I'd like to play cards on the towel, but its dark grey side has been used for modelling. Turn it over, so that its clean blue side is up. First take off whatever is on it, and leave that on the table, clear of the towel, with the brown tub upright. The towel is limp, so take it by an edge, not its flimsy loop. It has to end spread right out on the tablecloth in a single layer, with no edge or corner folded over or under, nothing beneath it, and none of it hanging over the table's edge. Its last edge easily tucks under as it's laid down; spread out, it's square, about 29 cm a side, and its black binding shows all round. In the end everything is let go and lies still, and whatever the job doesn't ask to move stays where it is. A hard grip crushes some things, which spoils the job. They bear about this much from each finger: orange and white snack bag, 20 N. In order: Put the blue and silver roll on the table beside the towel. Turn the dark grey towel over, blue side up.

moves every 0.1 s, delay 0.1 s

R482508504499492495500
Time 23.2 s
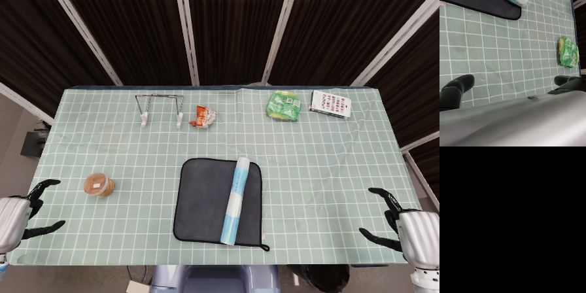C568 R591631261456575550511449585095e613568185 L399633268542580543498453588093e374562192

R464515507498483490500
R451520509497477488495
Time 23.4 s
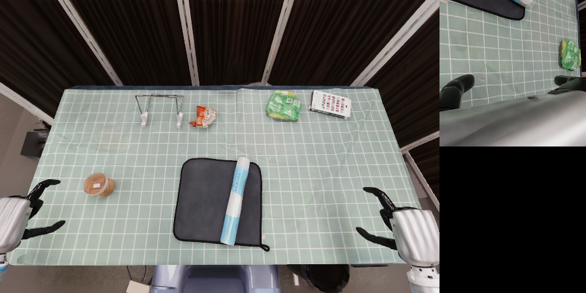C568 R584634263457579544497450587095e613569188 L399633268542580543498453588093e374562192

R450522510497476486495
R448523510497476486500
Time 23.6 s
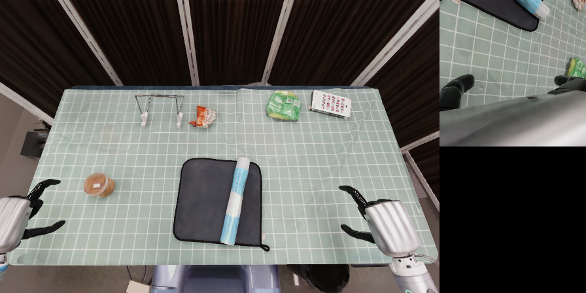C568 R574638265458584535478453585093e612569194 L399633268542580543498453588093e374562192

R447523510497476486500
R447523509497476486500
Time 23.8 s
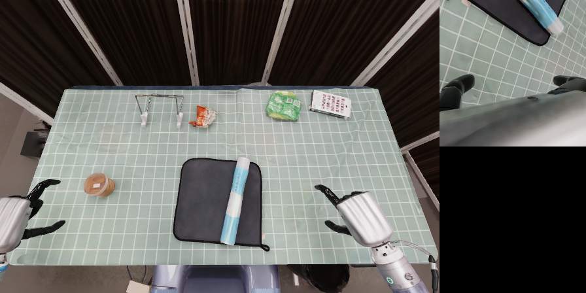C568 R564643268462589527459458581093e611569200 L399633268542580543498453588093e374562192

R448522509497476486500
R449522509497476486494
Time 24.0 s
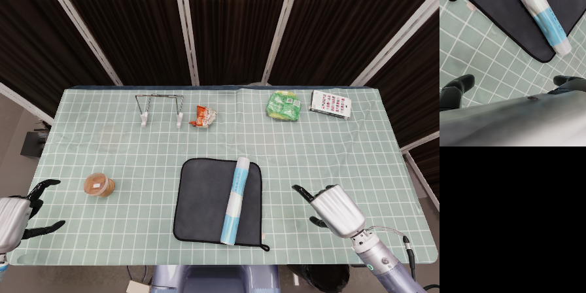C568 R553647270467593519442465573093e608568208 L399633268542580543498453588093e374562192

R448522510497475485494
R448523510497475485495
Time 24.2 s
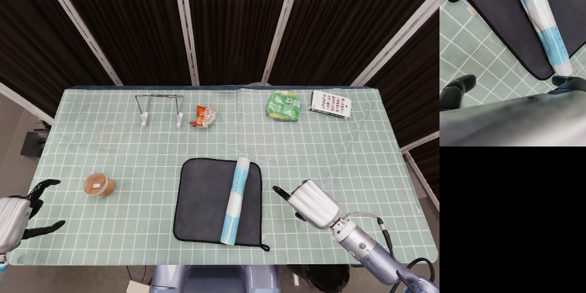C568 R542652272475596512427473563087e604567217 L399633268542580543498453588093e374562192

R448522510498476485500
R451522509498477486500
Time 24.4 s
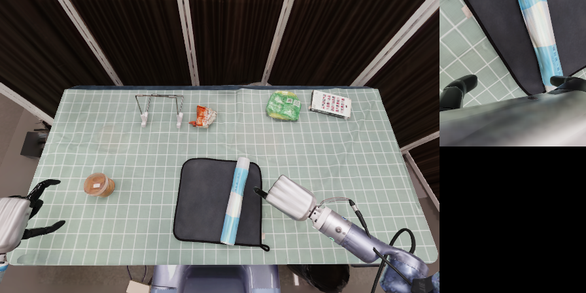C568 R532656274483598506415482549085e598566226 L399633268542580543498453588093e374562192

R453520508497478487500
R461518507498481488500
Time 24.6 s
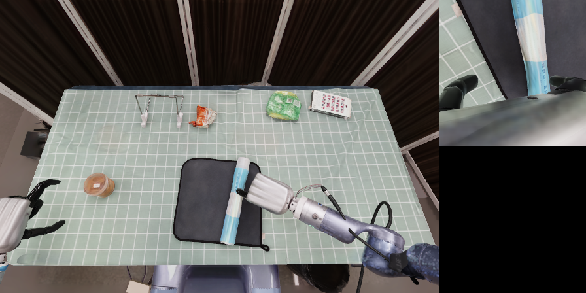C568 R522660276491600502407491536085e590565234 L399633268542580543498453588093e374562192

R467514505499484490500
R483509502500491494500
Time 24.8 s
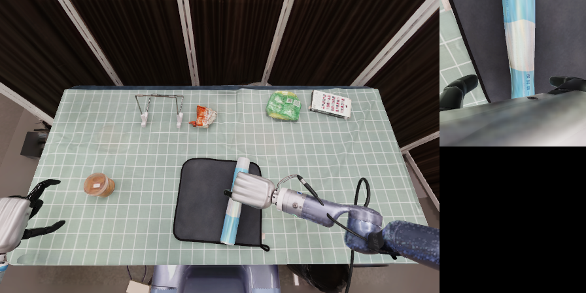C568 R515663277498600500403498526085e583565239 L399633268542580543498453588093e374562192

R494503500501496498500
R501502500
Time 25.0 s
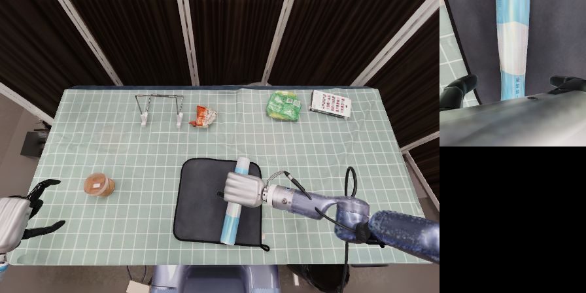C568 R514664278500600500403500523085e580565241 L399633268542580543498453588093e374562192

hold
hold
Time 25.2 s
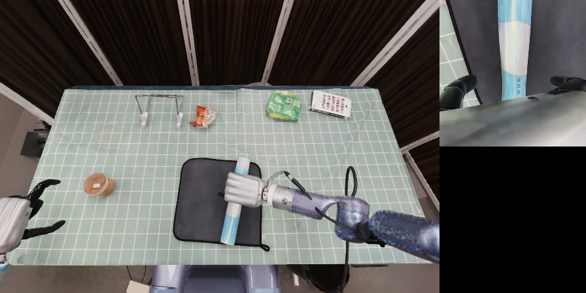C568 R514664278500600501403500522085e580565241 L399633268542580543498453588093e374562192

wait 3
R501516499
R501531499499501500500
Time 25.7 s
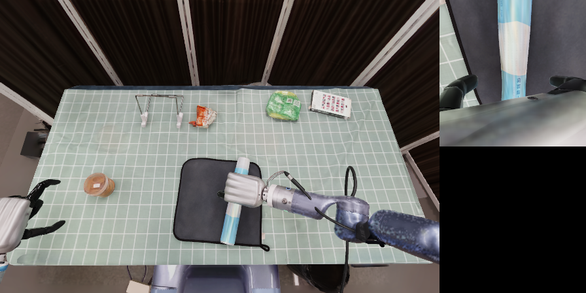C568 R514666278500600501402499522085e580568241 L399633268542580543498453588093e374562192

R502535496
R500529498
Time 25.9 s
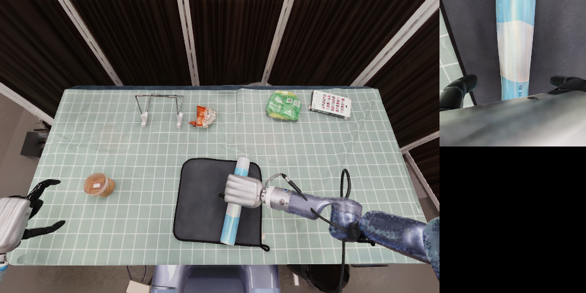C568 R514673278500600500403500523085e578573241 L399633268542580543498453588093e374562192

R499521499
R500516498
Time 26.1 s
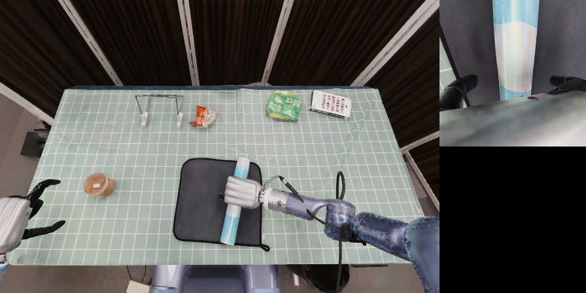C568 R514678278500600500403500523085e577578241 L399633268542580543498453588093e374562192

R500508499500500501460
R501503499500500500460
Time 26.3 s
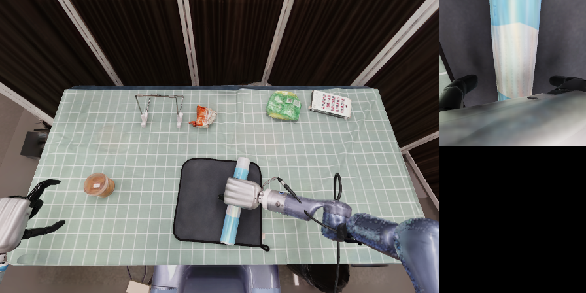C568 R514680277500600500403500523060e577580240 L399633268542580543498453588093e374562192

R500500500500500500475
R500500500500500500493
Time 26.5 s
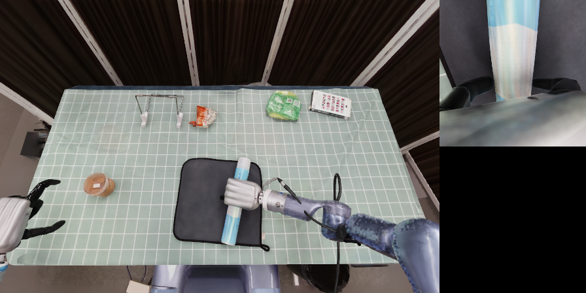C568 R514680277500600500403500523044e577580240 L399633268542580543498453588093e374562192

R500500500500500500493
R500500500500500500493
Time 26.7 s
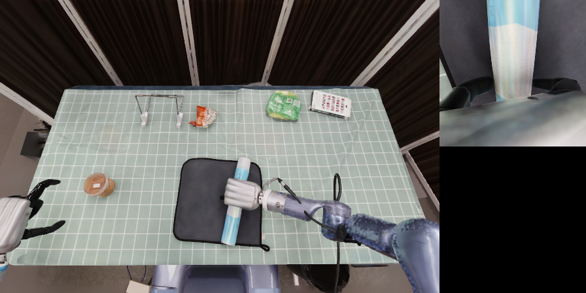C568 R514680277500600500403500523044e577580240 L399633268542580543498453588093e374562192

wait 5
R504487501
R508473502
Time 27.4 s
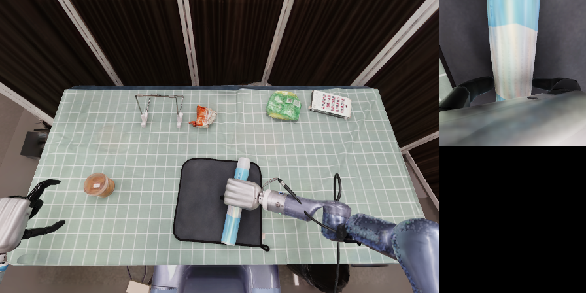C568 R515679276500600499403500523044e578578240 L399633268542580543498453588093e374562192

R528477509501508500490
R547488513501515500490
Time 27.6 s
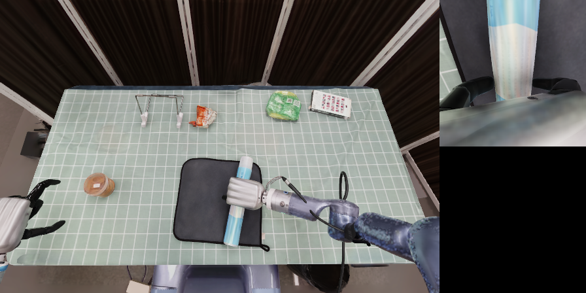C568 R518673278500600500403499526044e581574239 L399633268542580543498453588093e374562192

R562498512500518500490
R562498513500518501490
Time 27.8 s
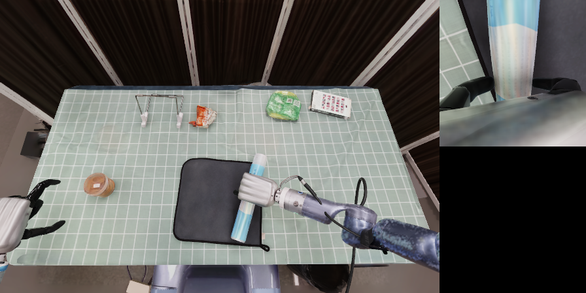C568 R528673280500600500406500535044e586572237 L399633268542580543498453588093e374562192

R563498514500518501490
R564498515501518500490
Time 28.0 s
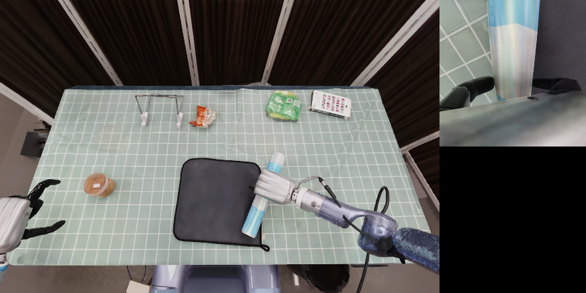C568 R544673283500600499413500549044e592572232 L399633268542580543498453588093e374562192

R564498514501517500490
R564498513500517500490
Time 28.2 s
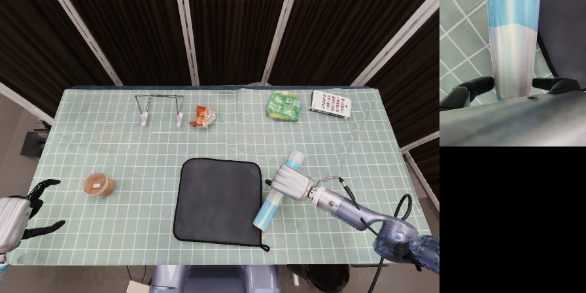C568 R557673285500600499420500560044e595572228 L399633268542580543498453588093e374562192

R560498513501516500490
R554498512501515500490
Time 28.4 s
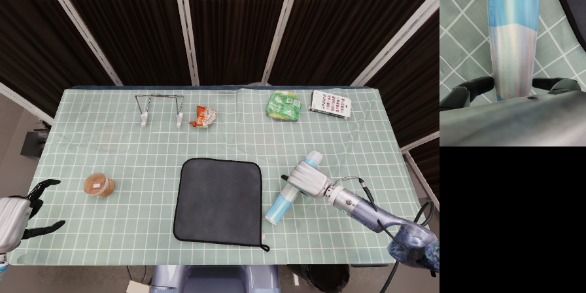C568 R570673288500600500427500569044e598573225 L399633268542580543498453588093e374562192

R544502509501513500490
R537504508501511500490
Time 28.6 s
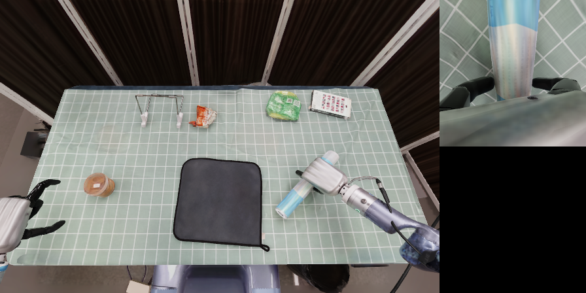C568 R580673290500600500434500575044e599575223 L399633268542580543498453588093e374562192

R522513504500506501490
R511519503
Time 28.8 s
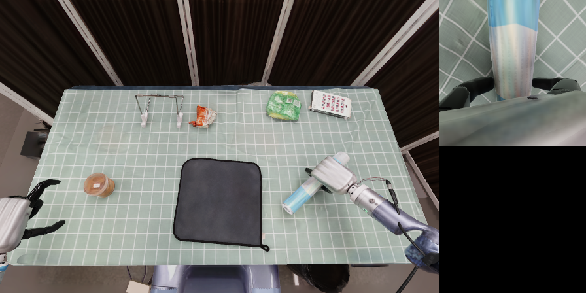C568 R586675291500600500439500579044e599578222 L399633268542580543498453588093e374562192

R501520500
R499514500
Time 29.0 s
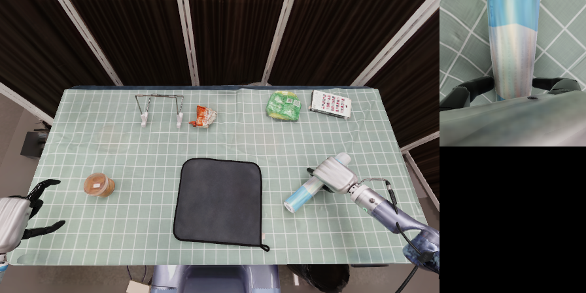C568 R586680291500600500438500579044e598583222 L399633268542580543498453588093e374562192

R499506500501500500532
R499501500501500500532
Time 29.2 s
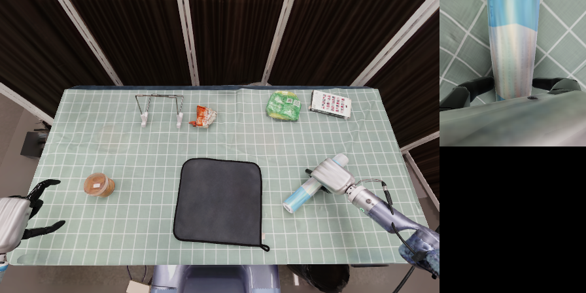C568 R586681291500600500438500579048e597585221 L399633268542580543498453588093e374562192

R499500500500501500520
R500499500500501500506
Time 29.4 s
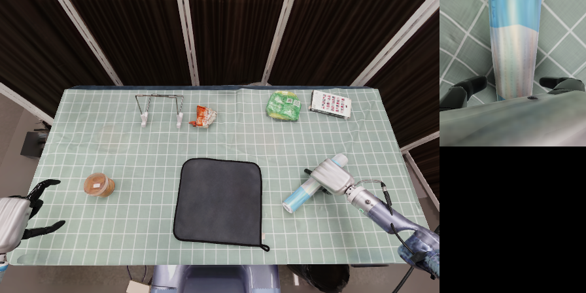C568 R586681291500600500438500579064e597585221 L399633268542580543498453588093e374562192

hold
hold
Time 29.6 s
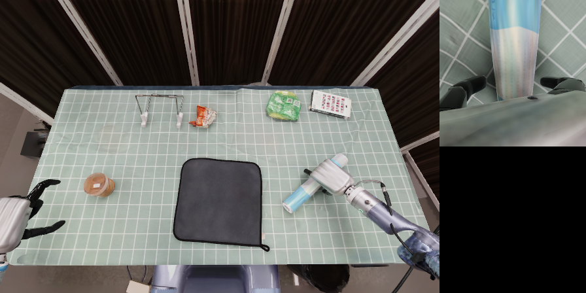C568 R586681291500600500439500579064e597585221 L399633268542580543498453588093e374562192

hold
hold
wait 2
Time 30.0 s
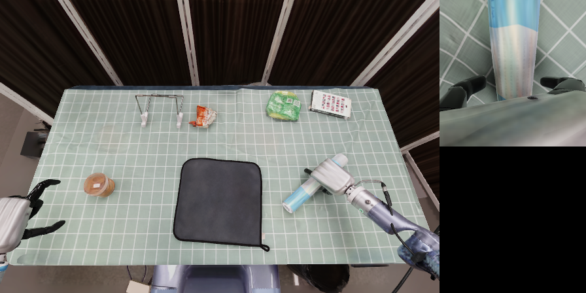C568 R586681291500600500439500579064e597585221 L399633268542580543498453588093e374562192

hold
R500484500 L516508509497501498494
R500468500 L531516518494502496494
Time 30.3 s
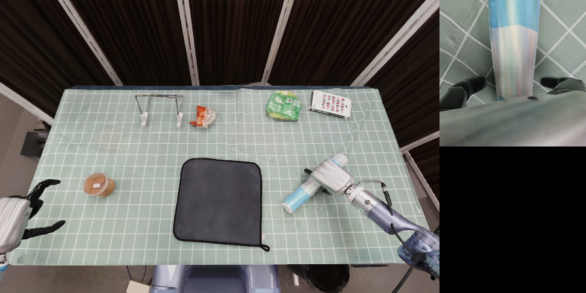C568 R585679290500600500439500579064e598581222 L400634269542581542498455589092e374563193

R490464507500504503496 L548521525492504494489
R478471509498509506500 L553524528491503494491
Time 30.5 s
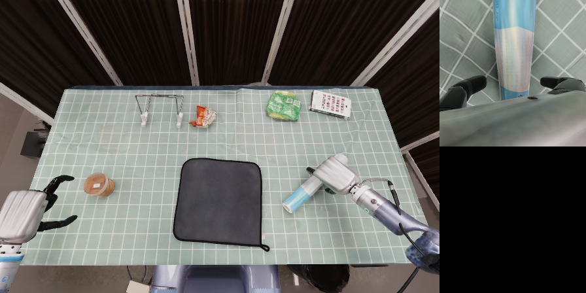C568 R584672291499600500440499580064e600574222 L409638274545581536498460592085e375565198

R462484511496513511495 L558525529490504493488
R457492514495517513500 L558525529490504492492
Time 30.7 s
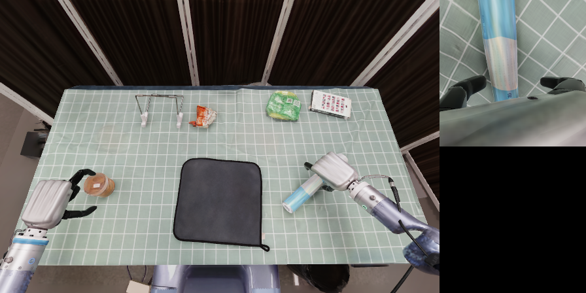C568 R577668294492600499448497585064e600570223 L420644279549582530498467594077e377569204

R452498513494518514493 L557525529491504492488
R450498513494518515494 L557525529491504493491
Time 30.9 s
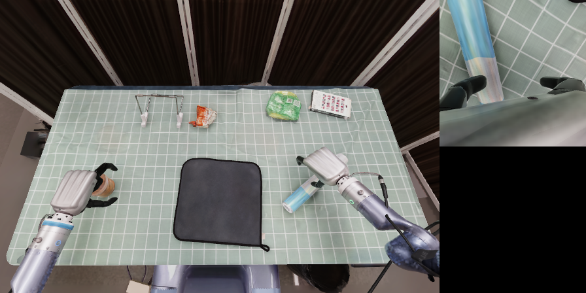C568 R568667297483599497459496591060e600570224 L430649285554581523499474596069e381573212

R450499512494518515493 L556525530491504494488
R449499512494518515495 L556524530491504493492
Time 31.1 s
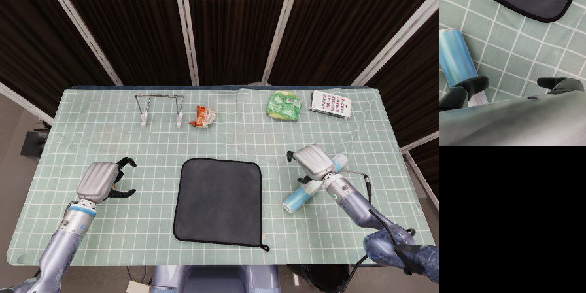C568 R558667299474596496471496596055e597572226 L441655291558580516500480598060e386577219

R450501513494518515492 L556525529490504493488
R451502513494518515494 L555525529490504494492
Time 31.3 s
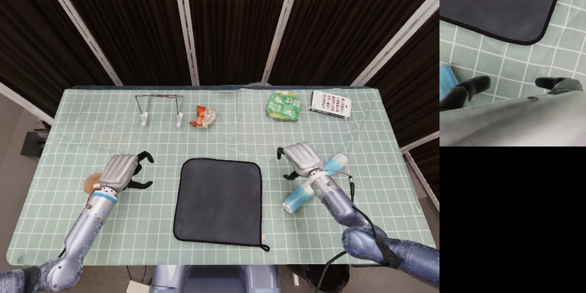C568 R548667302463593497483497599049e593574230 L452660297562578509502488599051e392580226

R455508511495515518491 L554524528491504494489
R459513510496511520493 L552524527492504495492
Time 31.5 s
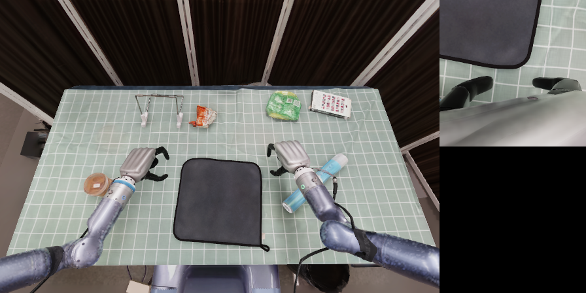C568 R538668305451587498495499600043e589579233 L462665303565576502504494600044e400583232

R468516508497509517492 L545521523493503496491
R470516507497507515495 L540518520493502496495
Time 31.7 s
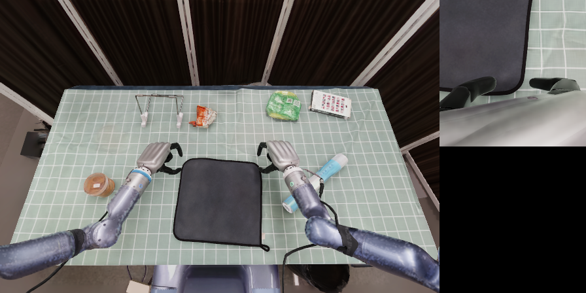C568 R532671307441580500502501600037e585585233 L471669307567574497506499600037e407586236

R474514505497506513494 L531515516494502496494
R479512504498505510500 L526512513496502497500
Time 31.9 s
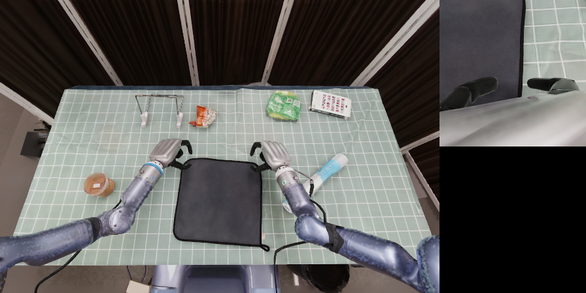C568 R528673308434576501505503600034e583589233 L476672310569572493507503600034e412588238

R488507502499503506500 L513507507
R496503500 L506502502
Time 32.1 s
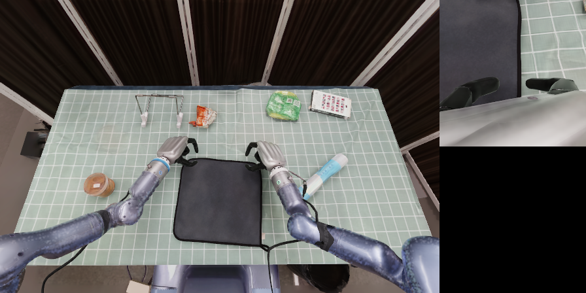C568 R523675309429571502508505600032e580592233 L481674313570571491508505600032e416590239

hold
hold
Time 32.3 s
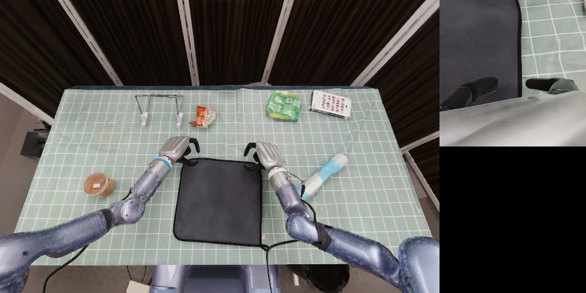C568 R523675309429571502508505600032e580593233 L481674313570571491508505600032e417590239

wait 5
R500507498 L500506499
R500513497 L499512497
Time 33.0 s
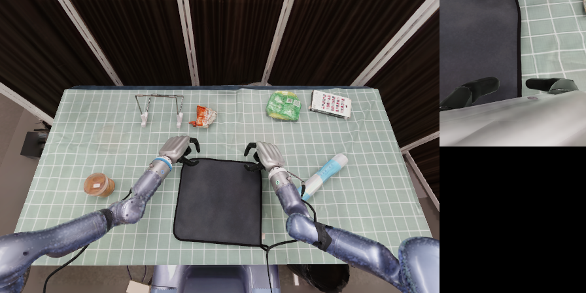C568 R524676309429570503509504600032e580594232 L482675313570571491508505600032e417591239

R499516496 L499515496
R499515496 L499513497
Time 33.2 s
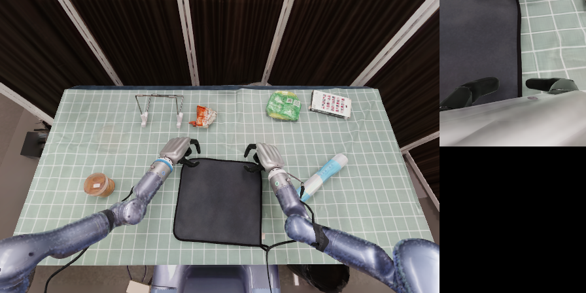C568 R524678309429570503509505600032e579595232 L482677312570571491508505600032e418593238

R499511497 L499509498
R500510498 L498510499
